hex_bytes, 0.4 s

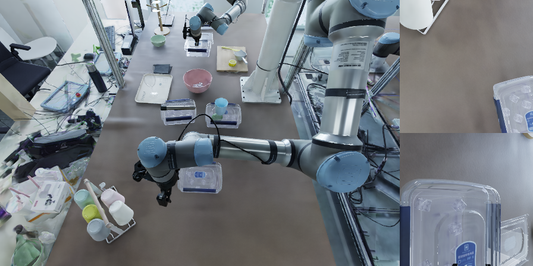R -21 907 1567, 5 79 61, 6 -61 79, 32. L -106 764 284, 6 100 3, 28 -5 96, 88. Camera 1015, 0 81 59, 100 0 0

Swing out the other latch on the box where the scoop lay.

80373E787800800800A19800800800800800800000
